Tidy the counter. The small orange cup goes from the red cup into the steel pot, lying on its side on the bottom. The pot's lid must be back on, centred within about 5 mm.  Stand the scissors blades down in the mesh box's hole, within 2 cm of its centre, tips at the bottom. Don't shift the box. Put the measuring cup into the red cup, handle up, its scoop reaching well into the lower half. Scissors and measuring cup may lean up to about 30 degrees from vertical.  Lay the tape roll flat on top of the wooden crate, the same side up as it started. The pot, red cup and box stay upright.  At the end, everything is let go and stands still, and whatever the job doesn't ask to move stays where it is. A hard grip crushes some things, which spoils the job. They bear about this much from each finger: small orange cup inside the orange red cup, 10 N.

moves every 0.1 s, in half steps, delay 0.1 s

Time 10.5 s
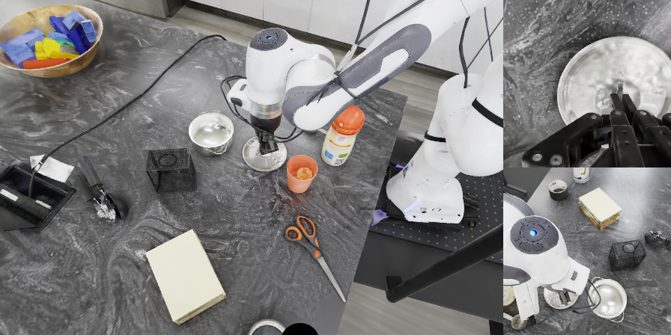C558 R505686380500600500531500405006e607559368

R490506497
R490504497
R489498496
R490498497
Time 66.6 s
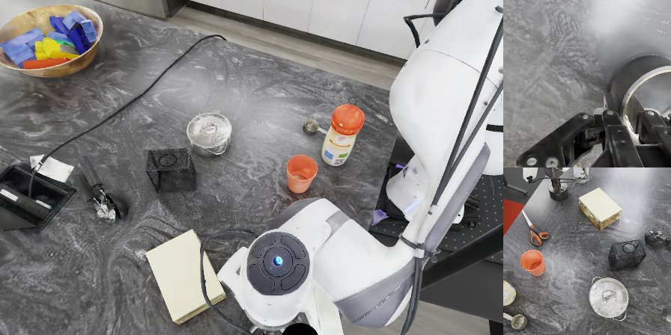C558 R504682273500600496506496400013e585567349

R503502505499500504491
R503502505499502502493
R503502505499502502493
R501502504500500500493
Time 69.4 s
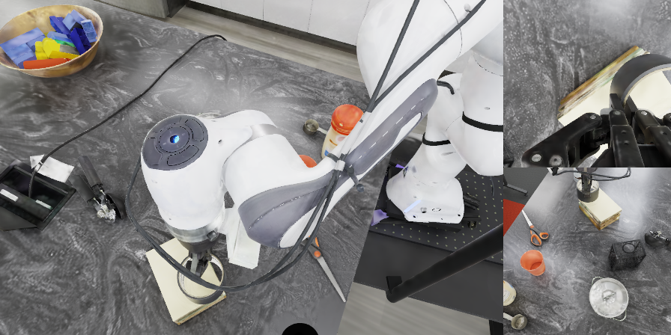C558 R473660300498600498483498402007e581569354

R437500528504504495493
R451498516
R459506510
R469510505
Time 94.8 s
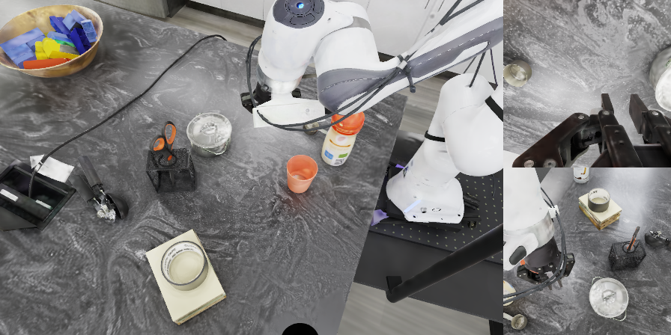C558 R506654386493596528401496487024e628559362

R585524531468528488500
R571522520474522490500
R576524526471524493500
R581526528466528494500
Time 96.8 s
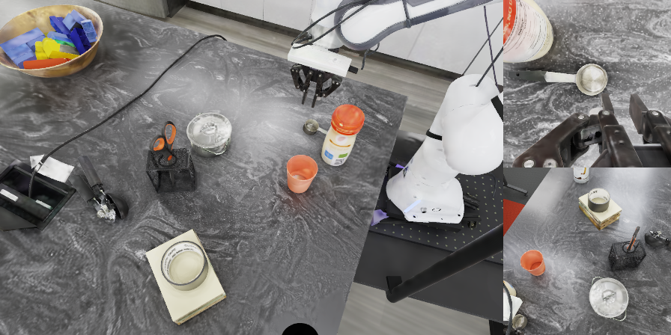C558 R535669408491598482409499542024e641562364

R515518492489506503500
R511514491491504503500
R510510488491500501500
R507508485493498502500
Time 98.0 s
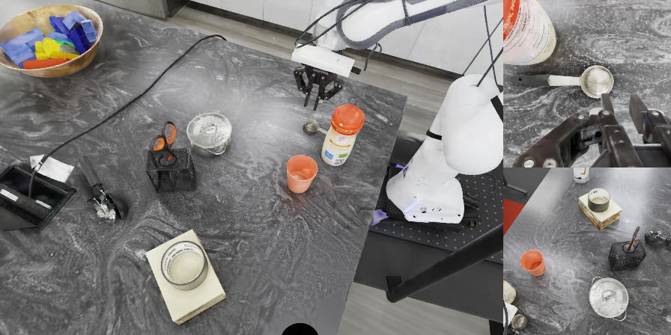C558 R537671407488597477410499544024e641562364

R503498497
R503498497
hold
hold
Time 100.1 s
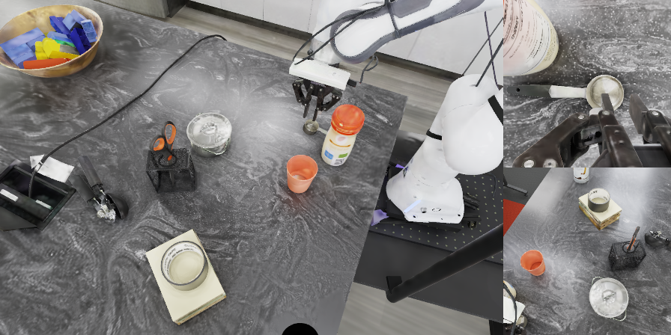C558 R537679404490596476410502544024e637561365

R484532499
R484532497
R484528497
R485526500
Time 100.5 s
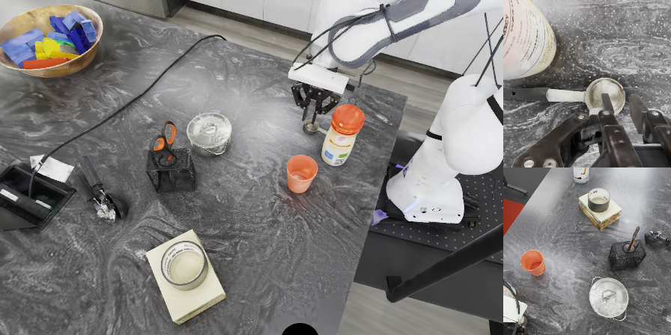C558 R537682404490596476410502544024e635561366

R485520502
R487516502
R487514502503500503476
R487514502503500503476
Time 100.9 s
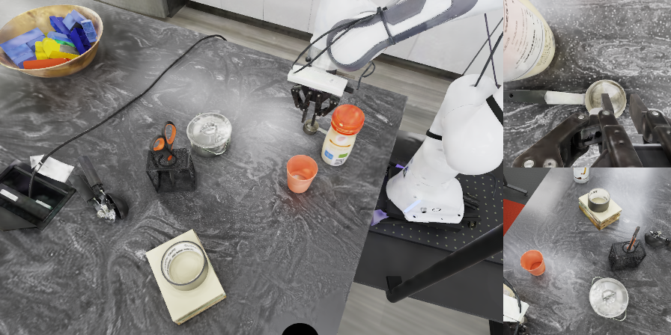C558 R536683403490596476410502544024e634560367

R487514502503500503479
R491512501503500503488
R496510501501500503495
R500508500500500500495
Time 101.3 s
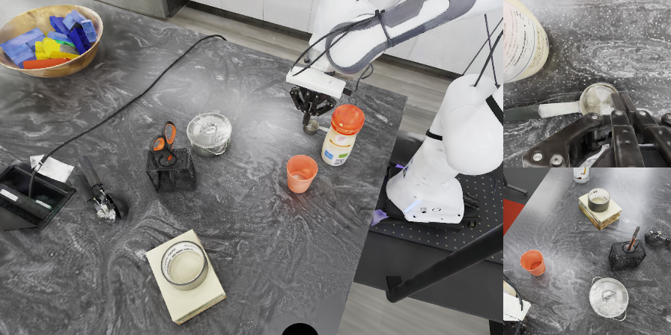C558 R535684403489597477410500544005e633560367

R502506501500500500495
R502506501
R502504501
R504504501
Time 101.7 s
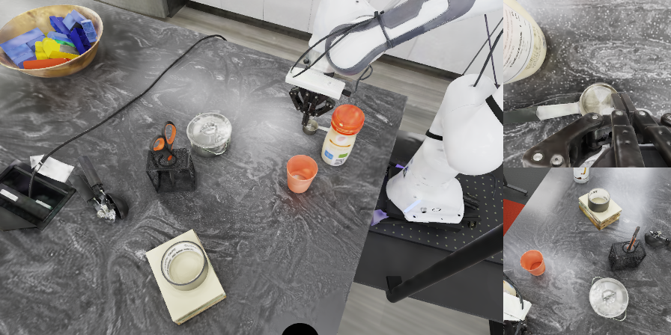C558 R534684403488597477410500544004e633560367

R504502501
R504502499
R504502499
R504502499
R504502499
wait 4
R504500501
R505498504
R510488509
R512480514
R511468520500494500496
R508458521501488498496
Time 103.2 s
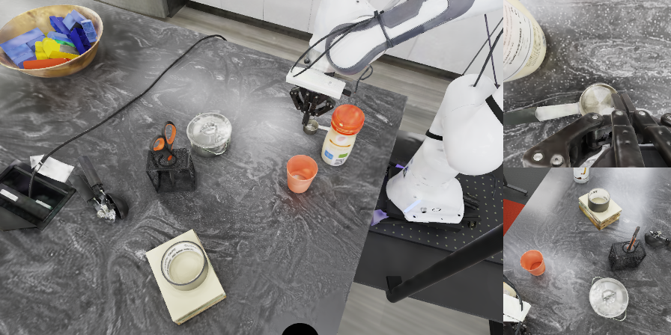C558 R535685404488597477410499544004e633560368

R496452520501476498496
R484446518501466498496
R469450513501456498496
R458460508501450496496
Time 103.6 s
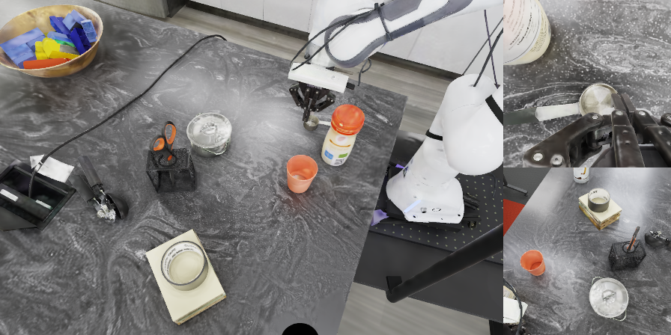C558 R534681405489596476406498533004e632560368

R450470505502446494496
R448476505502444494496
R446478506502442492496
R445478508500442492496
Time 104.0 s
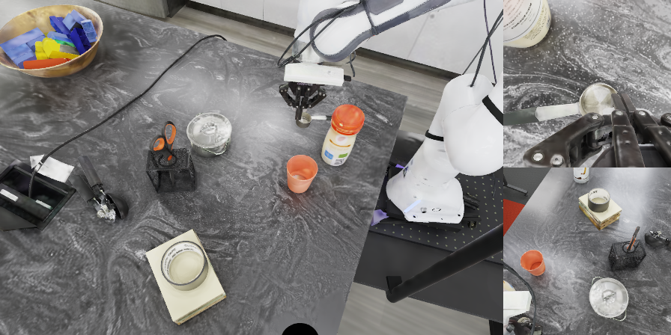C558 R529679405494597475401497511004e627559371

R445476508500442494496
R445476510502442494496
R445476508502442494496
R445476508502442494496
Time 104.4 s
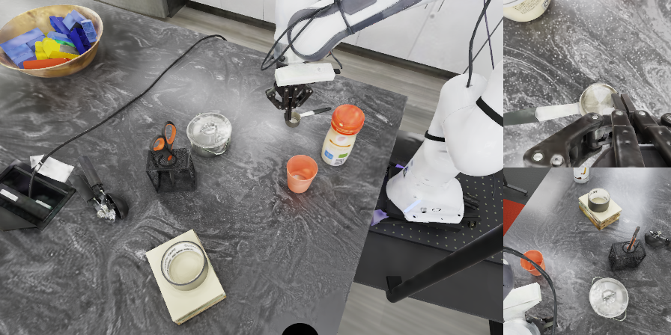C558 R521680404503597474402497479004e615559374

R450480507502446494496
R451486508502450494496
R466484508502466492496
R475490507502476492496
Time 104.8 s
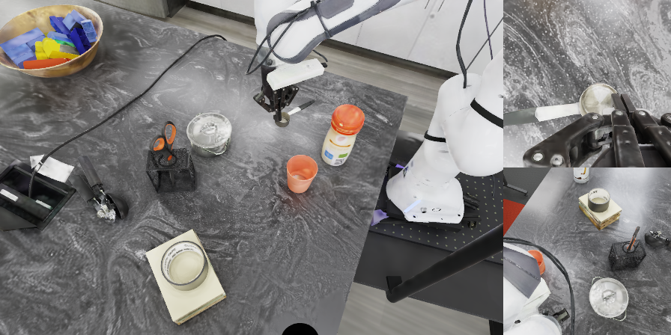C558 R514681403509597476411497454004e606560375

R483494507502482494496
R486494506504484495496
R488488505503488497496
R488486505503492497496
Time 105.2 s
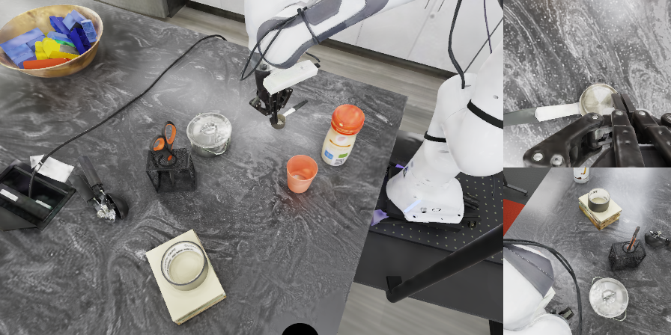C558 R512684404512597477415498447004e600561375

R490488505503496497496
R490490505
R490492505
R490494505
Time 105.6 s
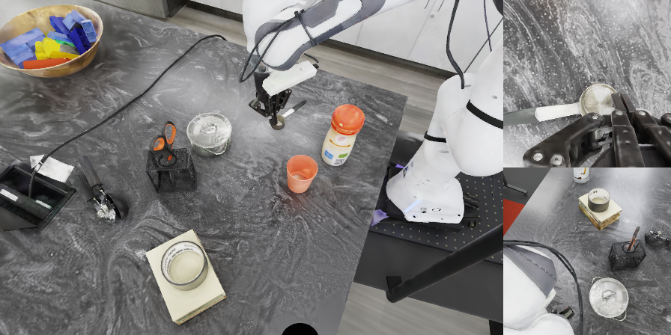C558 R512684404513596477416499446004e599561375

R490496505
R490496505
R490496505
R490496505503496499520
R490496505503496499520
R490496505503498499519
R488490505504498499510
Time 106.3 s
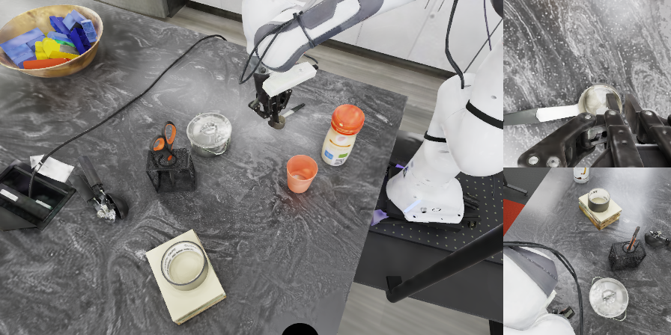C558 R512686404514596477417499445018e598561375

R490486505
R494484505
R501488503
R506492502
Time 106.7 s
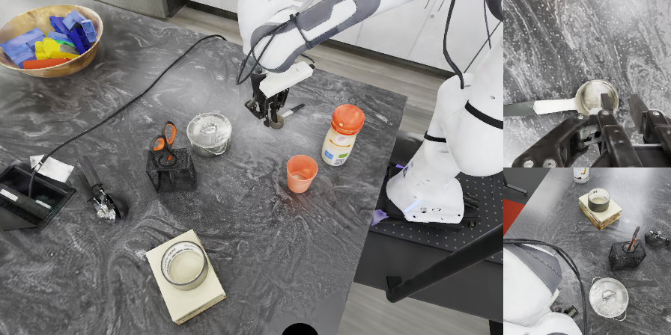C558 R510685404514597479418500443024e597562375

R509494499
R508496496
R508496494
R506496494
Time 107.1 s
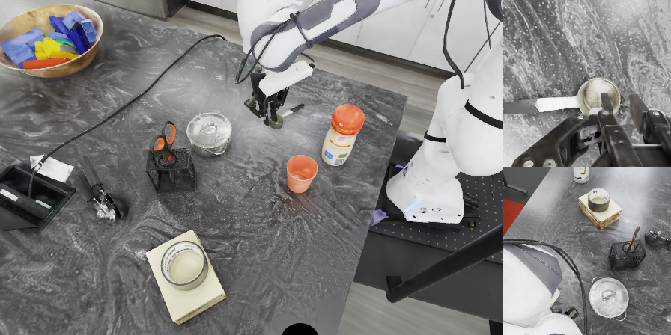C558 R510685405514597480417500444024e597562375

R508496494
R508498496
R505498497
R504500499
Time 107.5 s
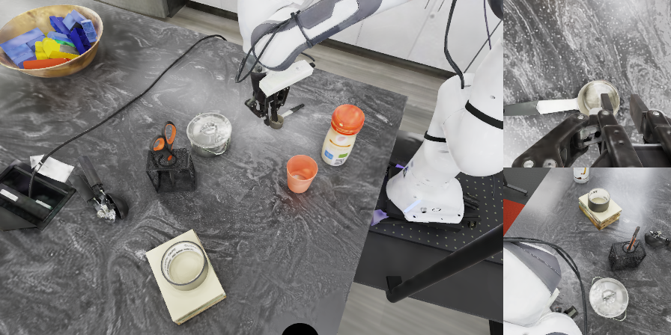C558 R510684404514597479417500444024e598562375

hold
hold
hold
hold
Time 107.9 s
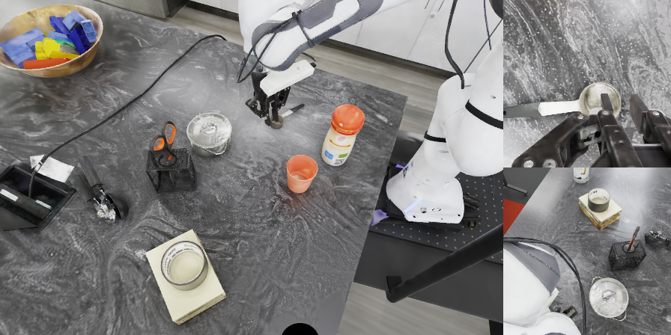C558 R511684404515597479417500444024e598561375

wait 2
R497496501
R497490503
R496478505
R495468509
R496460511501490503500
R497456516503484503500
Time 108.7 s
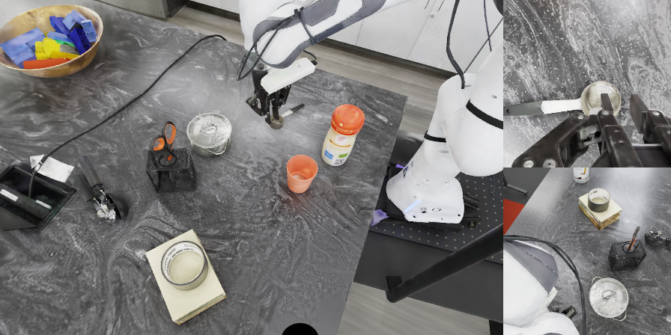C558 R511682405514597479417500444024e600561375

R503464518506470506500
R507472517508460507500
R514482517508452509511
R519492514507446511511
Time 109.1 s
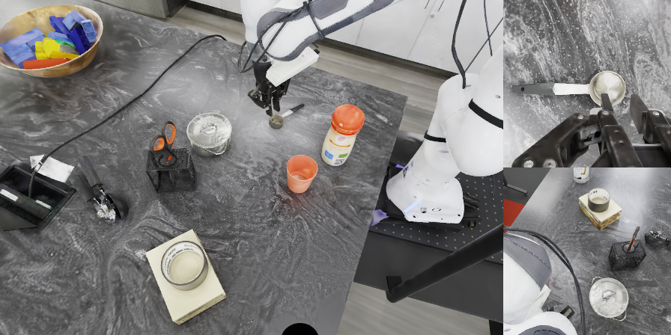C558 R512676408514598485425501434026e604560375

R521496513507444513509
R519500514508442515500
R517500514507442519500
R517502514506442521500
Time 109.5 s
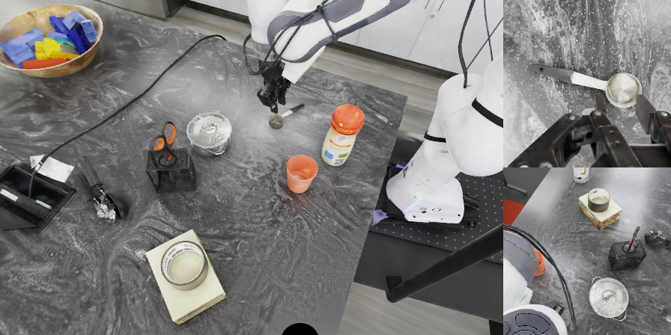C558 R516675410514599493445502416036e609560374

R517500514506442521500
R518500516506442521500
R517500518504442522500
R517500518501442523500
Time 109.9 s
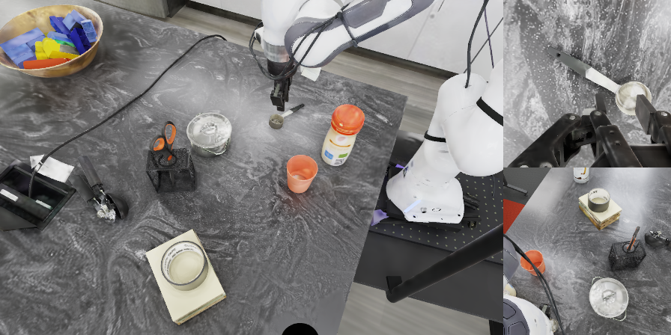C558 R520675412508600499470501405036e616559373

R517500520501442523500
R517500520501442523500
R516500517499442523500
R514500515499442523500
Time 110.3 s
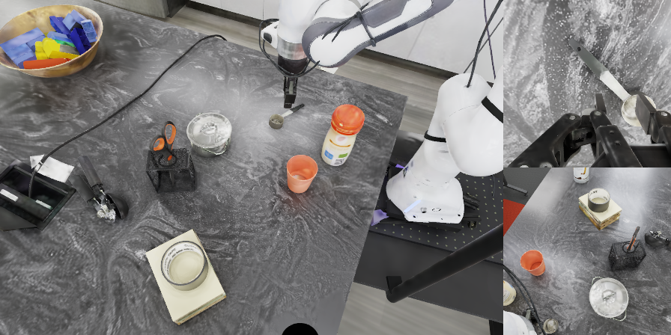C558 R523675415499600500497500400036e624559373

R514500515497442522500
R512500514497442524500
R511500512495442524500
R509498511495442524500
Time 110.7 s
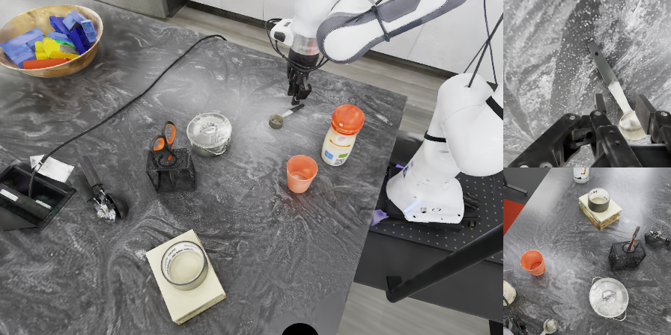C558 R528675418492600497525499403036e631560374

R506498508493446523500
R502498507492452520500
R497498503492458520500
R495498503490462518500
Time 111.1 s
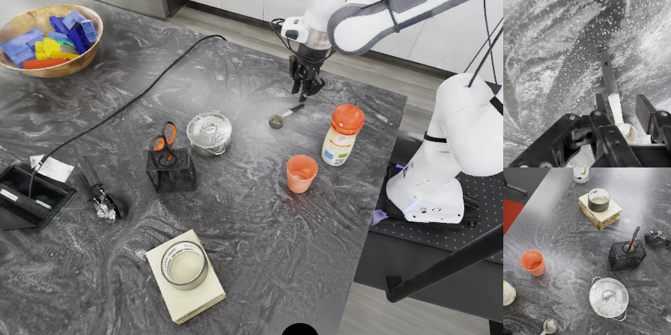C558 R532675421487599492548499412036e637562376

R495498503490462518500
R492496500491470514500
R492496498492476512500
R490496497493480510500
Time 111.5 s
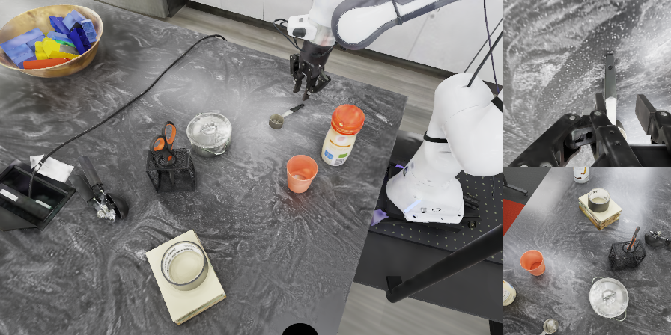C558 R533675422483598487561500421036e639563378

R491496495493486508500
R489496495494490506500
R489494495494494505500
R489494495494496505500
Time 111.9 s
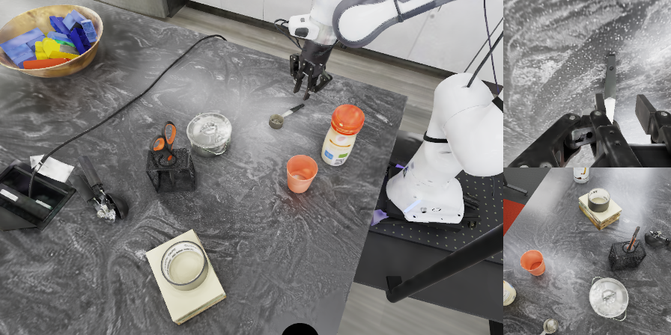C558 R533675422482597486566501425036e640563379

R489494495494496505500
R490496497494496505500
R492496500
R495496503
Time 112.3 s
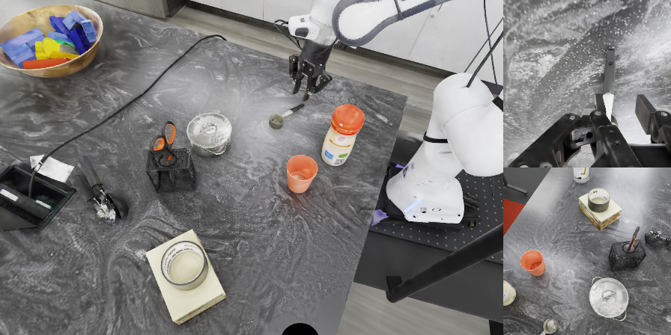C558 R532675421480597483567501426036e641563380

R497496503
R499498504
hold
hold
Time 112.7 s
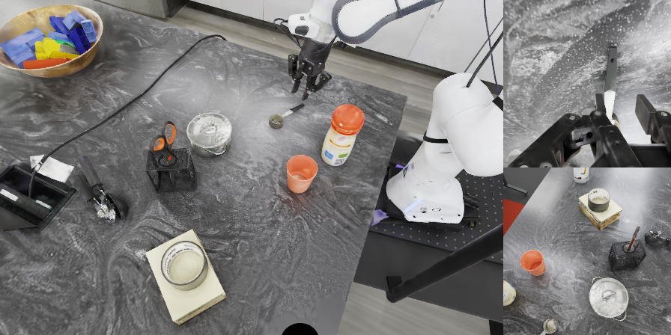C558 R532674421480596482568501426036e641563380

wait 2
R500508500
R498512499
R494526498
R493538496
R489554495
R485564495
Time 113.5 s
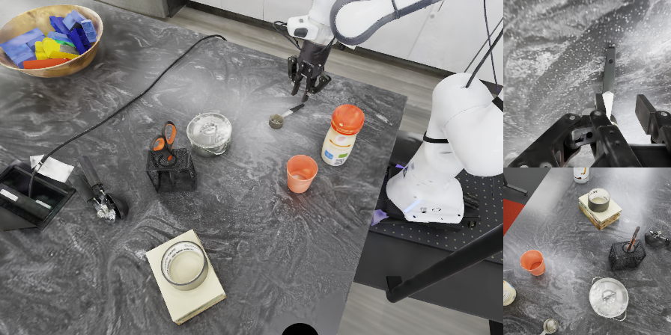C558 R532676421481596481568499427036e639563381

R484566497
R486562498
R489552501
R491542501
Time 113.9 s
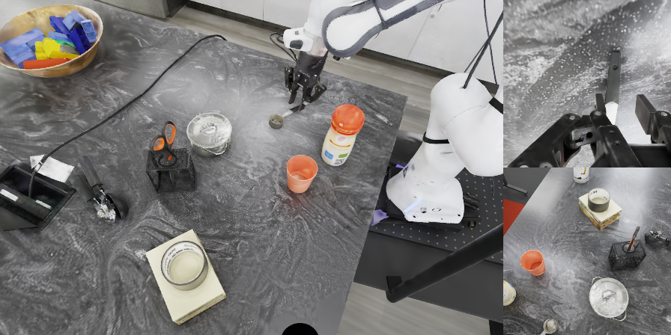C558 R530684419481596480568498427036e633562382

R492532504
R495526503
R495518503
R497514503
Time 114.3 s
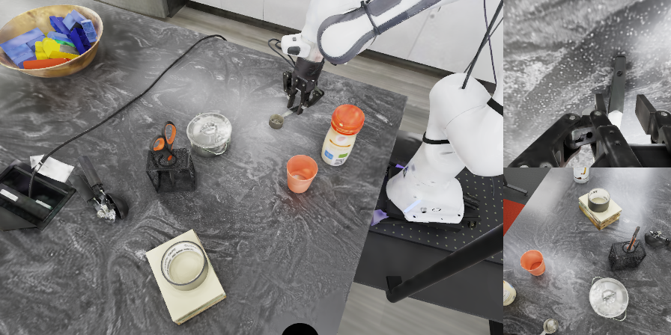C558 R530688419482596480568498427036e629561383

R497512503505500504464
R497510503505500504464
R497510503505500504467
R497510501503500503477
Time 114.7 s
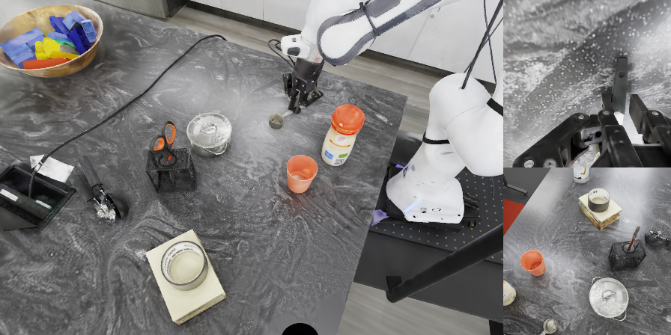C558 R529688419481596481568499427019e628561383

R500508500502500501486
R503506499500500500489
R503506499500500500489
R503506499500500500489
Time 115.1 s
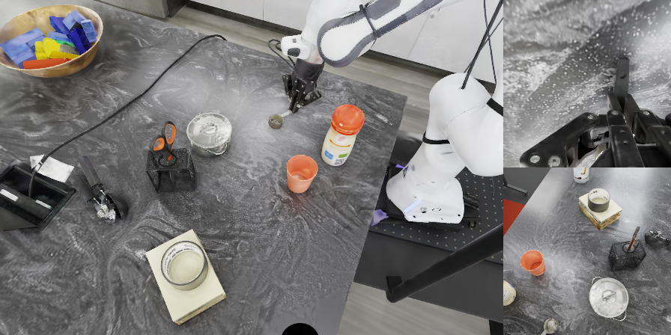C558 R529688420480596482568501427011e628561383

R504506499
R505506497
R505506497
R505506497
R505500497
R505492497
R505474497501500496490
R506456495504498495490
R505430491510496488490
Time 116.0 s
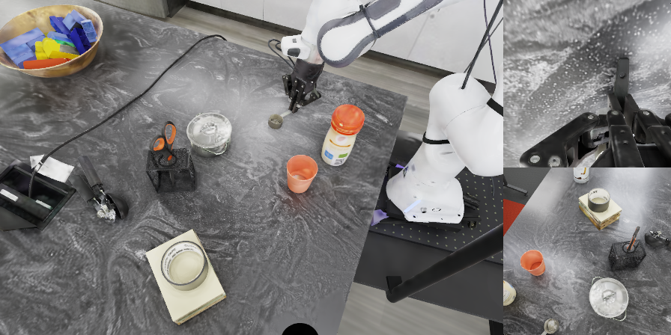C558 R528688420480596483568501427010e629561382

R507408490514494481490
R508390488523494474490
R510384487531492468490
R513384485537492463490
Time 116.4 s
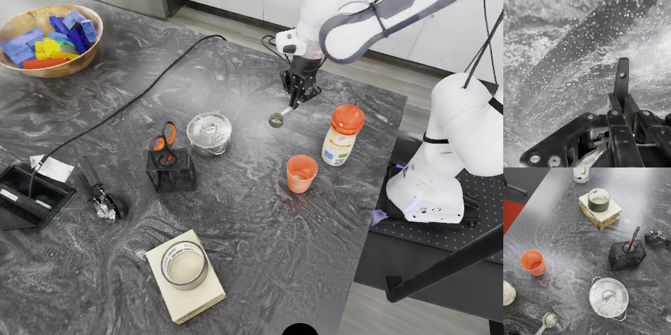C558 R528679416489599489573501431010e632561380

R514388483541492463490
R514392483543492463490
R514394481545492464490
R513396477547492464490
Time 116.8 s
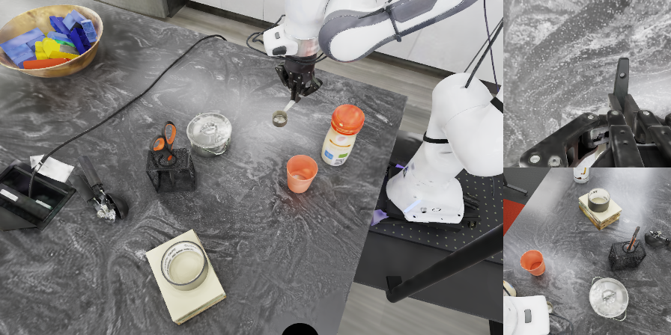C558 R528667411503600504578500437010e633561376

R511398472549494465490
R509402465551494466490
R504408461552494468490
R499414456554494469490
